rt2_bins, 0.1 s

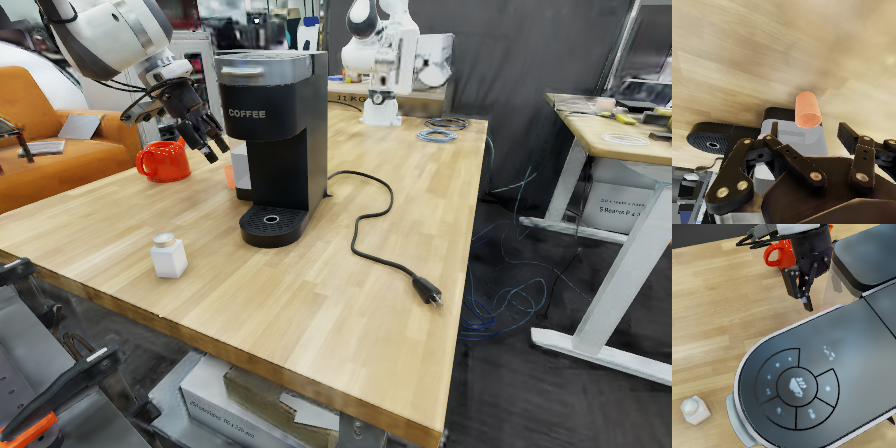R 620 210 83, 25 -43 -87, 84 54 -2, 77. Camera 143 -443 337, 72 48 -50, 56 -83 2

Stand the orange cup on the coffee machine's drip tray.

0 130 125 119 128 128 128 32
